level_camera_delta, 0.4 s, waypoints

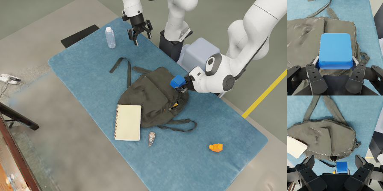R -1 797 767, 28 87 -41, 80 2 60, 85. L 219 923 550, -43 79 44, 72 0 70, 60. Camera 1093, 0 89 46, 100 0 0

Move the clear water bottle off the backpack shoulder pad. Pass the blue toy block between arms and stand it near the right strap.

R625523383490487489501 L500500500500500500460
